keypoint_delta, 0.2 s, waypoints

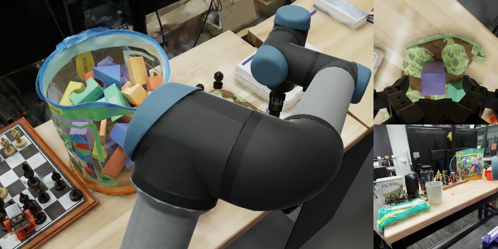R 229 798 710, 1 100 -9, -25 -8 -96, 85. Camera 892, 0 76 65, 100 0 0

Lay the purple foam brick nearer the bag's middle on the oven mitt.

R499479501501498501501500501
